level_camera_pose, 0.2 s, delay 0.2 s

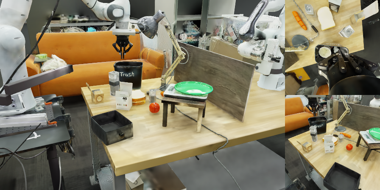R -128 348 1511, -3 100 -4, -100 -4 -5, 7. Camera 576, 0 38 93, 100 0 0
R468587628497600496400496495007

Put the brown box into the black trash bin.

R452593598480598493406479472008
